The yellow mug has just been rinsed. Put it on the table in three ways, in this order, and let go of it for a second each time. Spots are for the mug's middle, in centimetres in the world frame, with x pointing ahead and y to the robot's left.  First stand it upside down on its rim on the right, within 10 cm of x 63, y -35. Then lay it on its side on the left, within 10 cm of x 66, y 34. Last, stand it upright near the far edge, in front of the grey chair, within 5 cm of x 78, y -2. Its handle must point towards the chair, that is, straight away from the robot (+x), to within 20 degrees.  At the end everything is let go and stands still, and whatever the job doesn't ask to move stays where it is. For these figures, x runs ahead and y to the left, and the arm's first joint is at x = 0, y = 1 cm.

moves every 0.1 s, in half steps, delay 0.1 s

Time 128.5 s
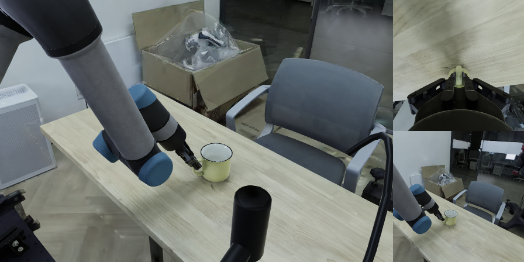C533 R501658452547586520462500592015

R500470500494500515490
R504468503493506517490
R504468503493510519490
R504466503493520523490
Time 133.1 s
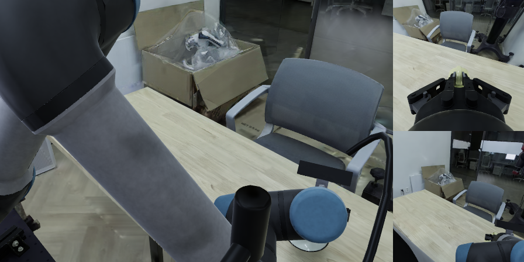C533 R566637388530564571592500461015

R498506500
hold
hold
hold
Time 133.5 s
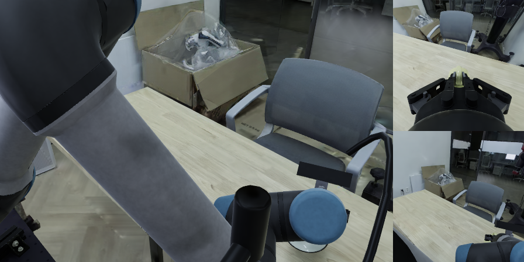C533 R566638388529564571592501461015

hold
R500506500502500498490
R500510500505500497490
R500512500507500497490
R500510500507500497490
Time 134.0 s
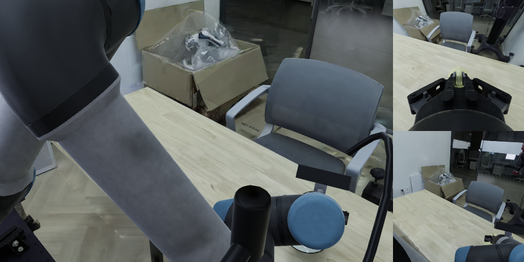C533 R566639388530562572592500461015

R500510500
R500510500
R500508500502500498490
R500508500
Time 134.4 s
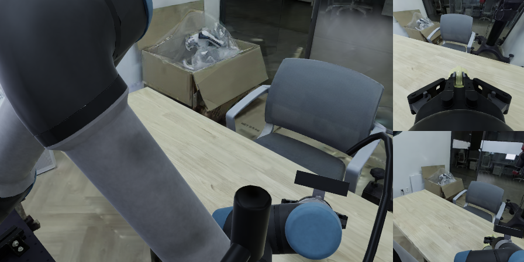C533 R566641389531560574592500461015

R500508500
R500506498502500500490
R500504498
R500504500
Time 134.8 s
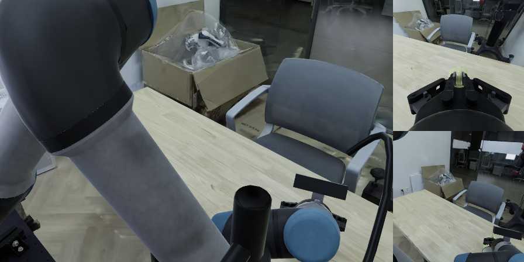C533 R566642388531559575592500461015

R500504500
R500506500
R500506500
R500506502
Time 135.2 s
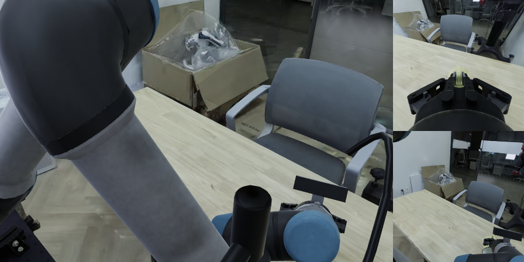C533 R566643388531559575592500461015

R500504500
R502504500
R502506500
R502506502
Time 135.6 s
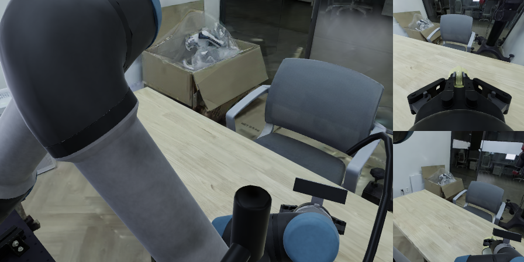C533 R566644388531559575592500461015

hold
hold
hold
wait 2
R500498500500500500530
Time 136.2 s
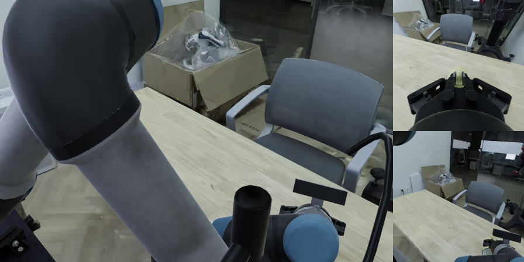C533 R566645388531559575592500461015

R500498500500500500530
R500500502485500506530
R502502502470500512520
R502502502459500516508
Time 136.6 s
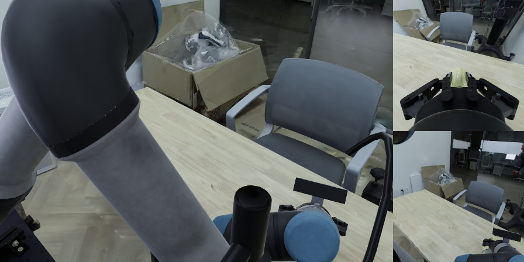C533 R566645389530563572592500461041

R502500502459500516500
R501498504459500516500
R502498502459500516500
R502498502459500516500
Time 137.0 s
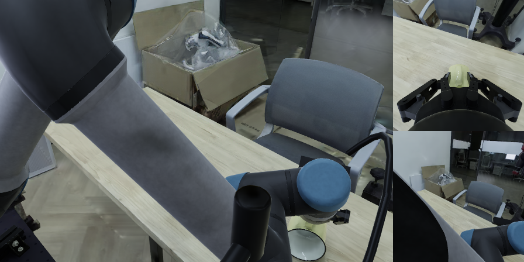C533 R566646389522582553592500461045

R500498502459500518500
R500498502459500518500
R500498502459500516500
R500500502459500516500
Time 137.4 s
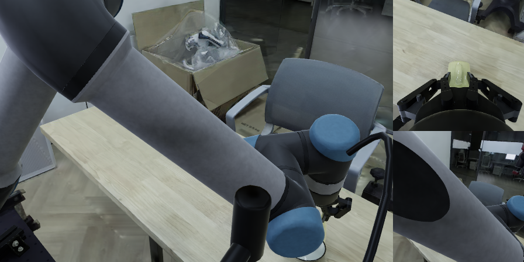C533 R566646389512595530592501461045

R500502502457500516500
R500502500457500518500
R500502500459500518500
R500502502459500518500
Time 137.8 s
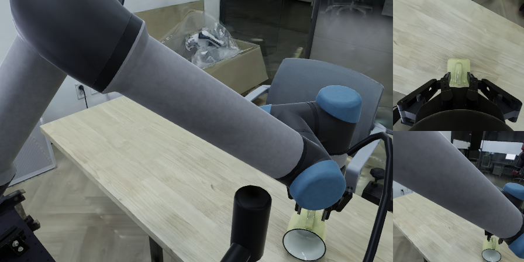C533 R567646390502600503592500462045

R498504502459500516500
R498504500472500510500
R498504500476500511500
R498504500474500512500
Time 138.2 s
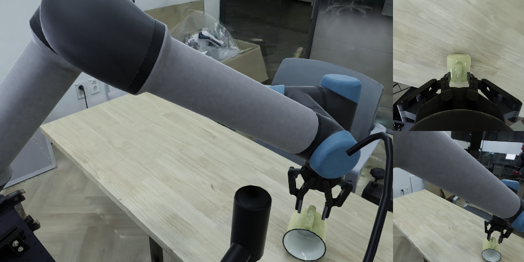C533 R567646390493598482592500462045

R500502502472500512500
R500502500472500512500
R500502500470500514500
R500504500474500512500
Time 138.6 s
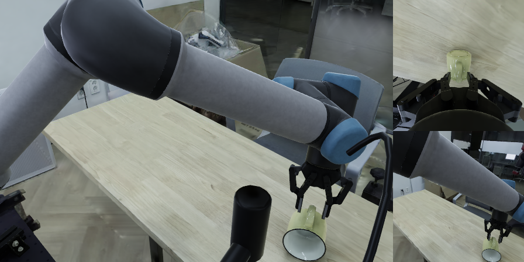C533 R567646390486593466592500462045

R498502500472500512500
R498502500470500512500
R500502500472500510500
R500502500474500510500
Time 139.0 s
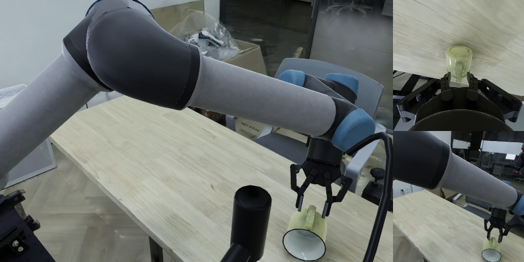C533 R567646391479584449592500461045

R500502502470500514500
R502502502472498512500
R500504500485498506500
hold
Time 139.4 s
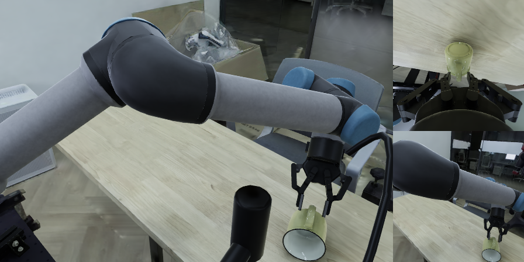C533 R567646391474573437592500462045

hold
hold
hold
R498500500500500500460
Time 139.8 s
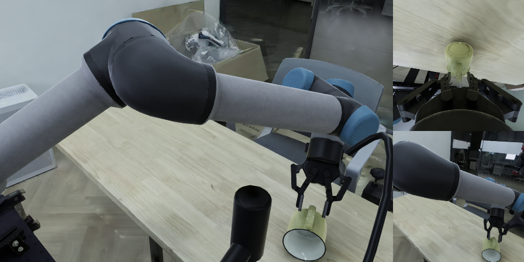C533 R567646391474572436593500462045

R498500500500500500460
R500498500500500500460
R500496500500500500472
R500498500500500500485
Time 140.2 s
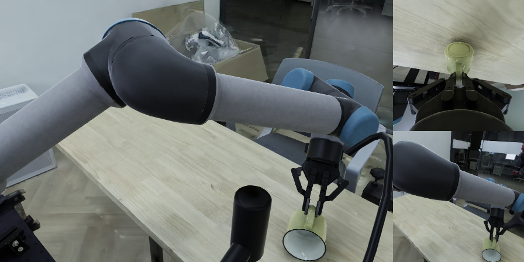C533 R567646391474572436593500462015

R500500500500500500485
R502498500500500500485
hold
hold
hold
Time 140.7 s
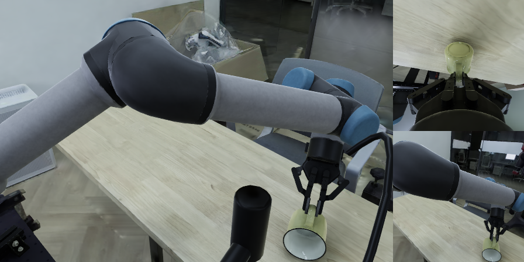C533 R567646391474572436593500462015

hold
R500492500507500497490
R500484500515500494490
R500474500522500491490
R502472500523500491490
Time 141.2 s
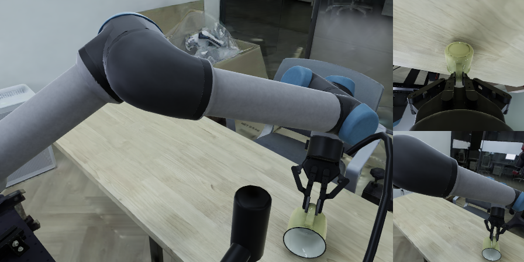C533 R567644391475576440593500462015

R502472500528500488490
R502476500532500487490
R502482500539500483490
R502486500541500484490
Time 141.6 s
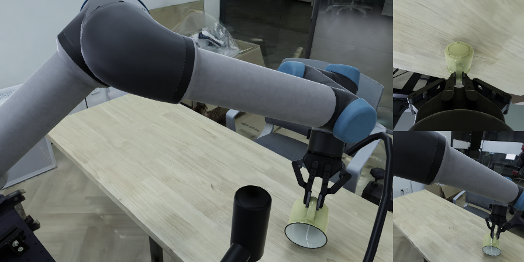C533 R567641392482588455593500462015

R502492500541500484490
R502496500541500484490
R502502498541500482490
R503502496541500482490
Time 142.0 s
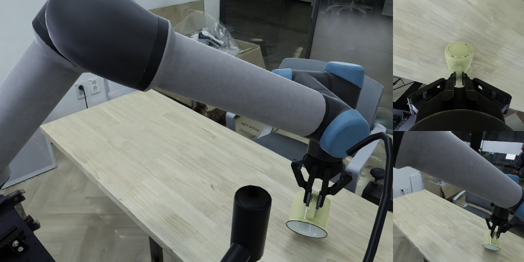C533 R567640392491597480593501462015

R499506492539502483490
R496508487537500485490
R494510483530500486490
R495508481526500488490
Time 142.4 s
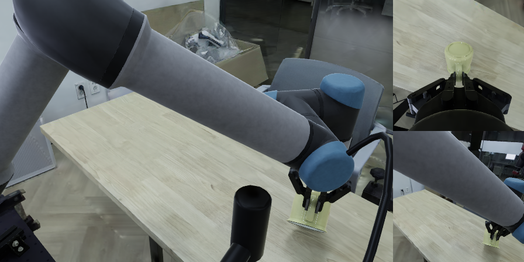C533 R567643391501600504592501462015

R495510479524500489490
R493508479522500491490
R495508479522500491490
R495508481520500491490
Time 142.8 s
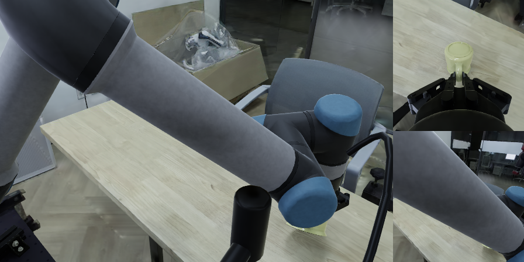C533 R565645388507598518592501462015

R495510481522500491490
R493510481520500491490
R495512481520500491490
R494512483520500491490
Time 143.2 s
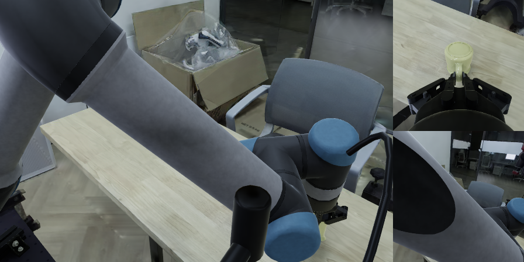C533 R564648385512594531592501462015

R496514483520500491490
R494516483520500491490
R494518483520500491490
R494520485521500493490
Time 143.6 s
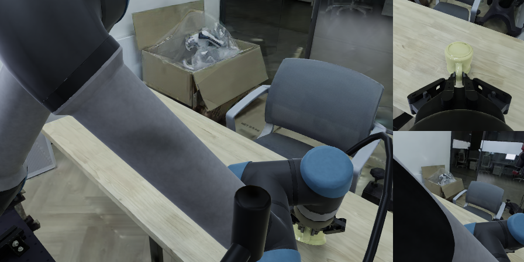C533 R563650382517589542592500462015

R494522485521500493490
R494522487519500493490
R495516491513500494490
R497514493511500496490
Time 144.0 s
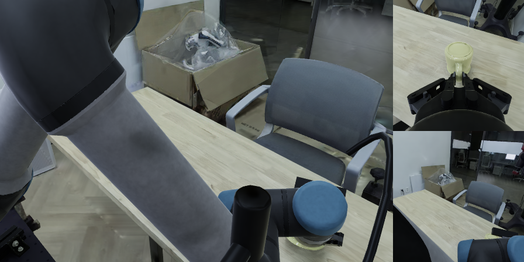C533 R562654380521582552592500462015

R497514492511500496490
R495516491513500496490
R495516491513500496490
R497516493511500496490
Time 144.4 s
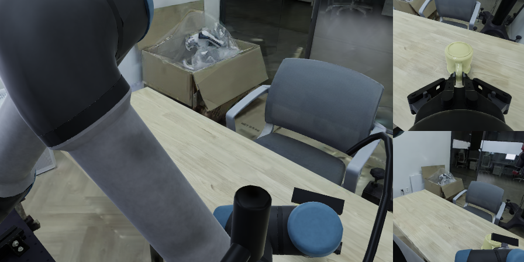C533 R562656379524578558592500462015

R497514493511500496490
R497512495509500495490
R497512495508500497490
R497512495507500497490
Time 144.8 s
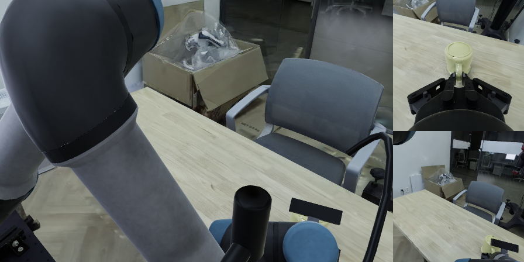C533 R561658378526574563592500462015

R499510496507500497490
R499508496507500497490
R499508496506500499490
R497508495506500499490
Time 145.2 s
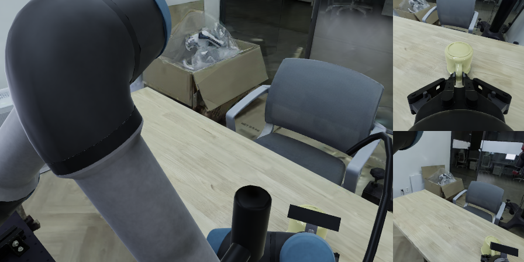C533 R561659377527571565592500462015

R496508497
R498506498504500499490
R498506498
R498506498504500499490
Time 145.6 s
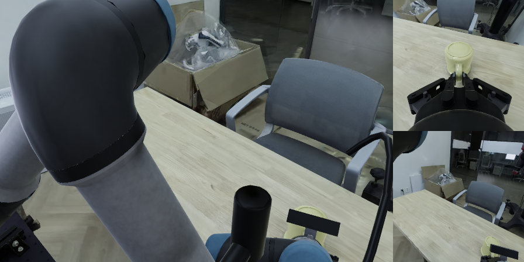C533 R561660377527569567592500462015

R498508498505500497490
R498508498507500497490
R498508498
R498506498504500499490
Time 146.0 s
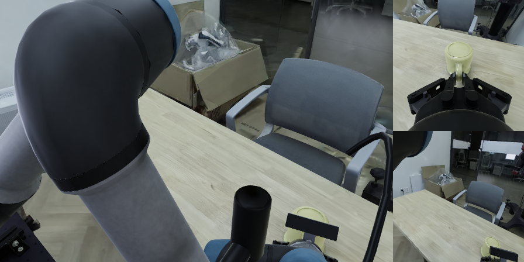C533 R561661377528567569592500462015

R499506496504500499490
R499506496
R498506498504500499490
R498504500
